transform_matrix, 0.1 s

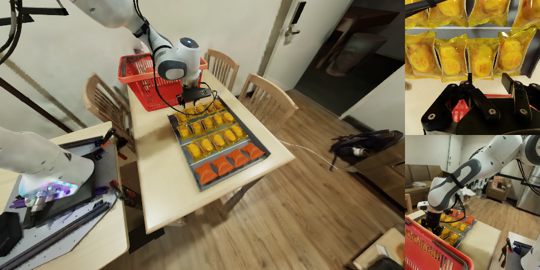R 596 141 92, 0 21 -98, -100 6 2, 59. Camera 385 -421 575, 29 53 -80, 88 -48 -1
matrix: -0.063 -0.998 -0.005 0.596 -0.976 0.060 0.211 0.141 -0.211 0.018 -0.977 0.092; gripper: 0.059

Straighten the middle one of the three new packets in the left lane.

matrix: -0.053 -0.999 0.010 0.600 -0.976 0.054 0.210 0.140 -0.210 0.002 -0.978 0.058
